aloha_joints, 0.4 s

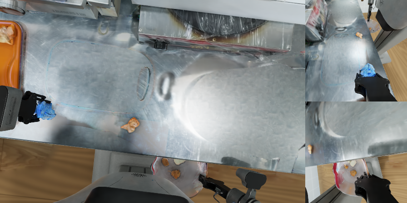R joints -51 107 -84 -113 -115 -90 157, 10 -232 -61, 9 49 -87, -15 -86 -49, 4. L joints -8 -45 112 99 67 72 -89, 202 307 73, -5 -39 -92, -99 15 -1, 37. Camera 278 15 808, -2 -4 -100, 12 -99 4
[-0.131, -0.784, 1.958, 1.726, 1.176, 1.257, -1.547, 0.59, -0.893, 1.871, -1.465, -1.974, -2.013, -1.563, 2.734, 0.06]

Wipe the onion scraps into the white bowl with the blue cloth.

[-0.053, -0.769, 1.920, 1.583, 1.118, 1.300, -1.413, 0.00, -0.893, 1.871, -1.465, -1.974, -2.013, -1.563, 2.734, 0.00]
